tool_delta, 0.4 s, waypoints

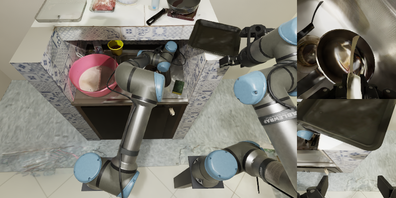R 367 506 490, -3 88 48, 100 0 5, 88. L 101 968 911, -19 93 31, 62 -13 77, 25. Camera 1085, 1 85 53, 100 -2 0

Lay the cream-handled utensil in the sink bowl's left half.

L559371507525500498475
